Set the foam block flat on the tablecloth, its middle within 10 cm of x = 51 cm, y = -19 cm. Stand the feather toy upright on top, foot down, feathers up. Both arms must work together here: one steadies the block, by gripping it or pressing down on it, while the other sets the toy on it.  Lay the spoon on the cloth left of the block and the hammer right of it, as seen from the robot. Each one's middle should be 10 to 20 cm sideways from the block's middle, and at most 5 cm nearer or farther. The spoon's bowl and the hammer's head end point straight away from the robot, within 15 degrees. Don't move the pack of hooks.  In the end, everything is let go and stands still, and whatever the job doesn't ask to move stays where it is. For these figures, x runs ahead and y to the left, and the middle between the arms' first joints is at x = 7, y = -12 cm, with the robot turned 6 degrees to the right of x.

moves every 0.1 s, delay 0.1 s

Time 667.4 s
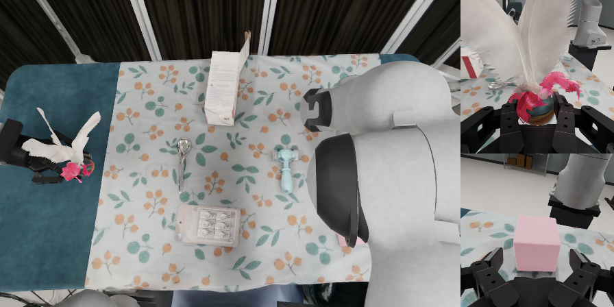C570 R584695285505544410402487488085e552575272 L413676310593532484483500401040e400563261

hold
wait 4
R501502494
R501505490
R501507484501500499500
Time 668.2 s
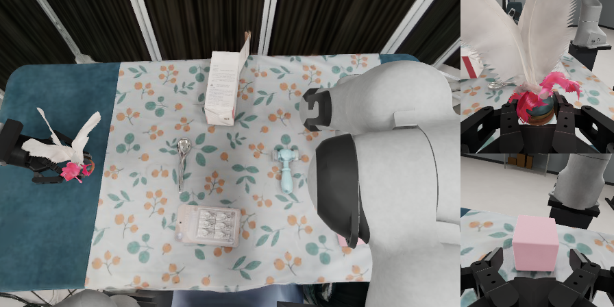C570 R584695284505544410402486488085e552574272 L413676310593532484483500401040e400563261

R501510481
R501514476
R501517472503500499500
R501516474503500499500
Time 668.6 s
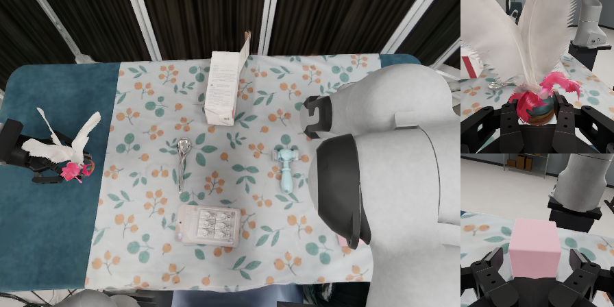C570 R584698277505542410402486488085e552574271 L413676310593532484483500401040e400563261

R500514477503500499500
R500509486503500499500
R500506493503499498500
R500504498503499498500
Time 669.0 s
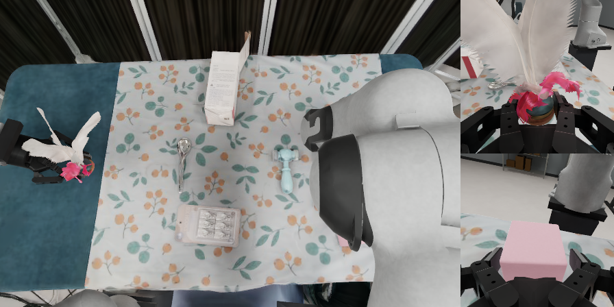C570 R584699273504542409402486489085e552573271 L413676310593532484483500401040e400563261

R500504500503499498500
R499504500503500498500
R499505499503500498500
R499504498502500498460
